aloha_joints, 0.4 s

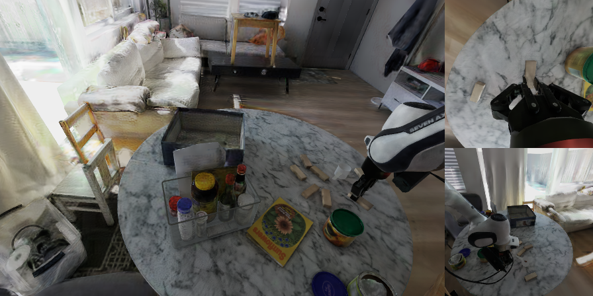R joints -27 20 -4 -135 4 154 -30, 431 -265 44, -2 1 -100, 8 100 1, 25. Camera 361 420 600, 59 -51 -63, -61 -79 7
[-0.475, 0.343, -0.070, -2.359, 0.062, 2.688, -0.516, 0.28]

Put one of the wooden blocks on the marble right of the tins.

[-0.502, 0.360, -0.069, -2.376, 0.048, 2.744, -0.591, 0.01]
